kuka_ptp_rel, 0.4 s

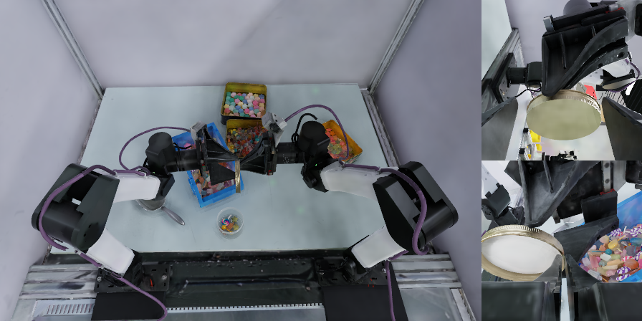R joints 29 89 39 49 -62 15, 247 1 215, 0 100 -1, 96 0 -28, 3. L joints -23 92 33 57 59 -89, 244 23 216, 13 -99 -1, 2 0 100, 84. Camera -142 16 859, 53 -2 -85, -3 -100 1

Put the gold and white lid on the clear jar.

R: GRIP(0.0)
L: PTP_REL {A1 -0.57, A2 -1.46, A3 -1.28, A4 -0.49, A5 0.27, A6 0.42}
L: GRIP(84.2)
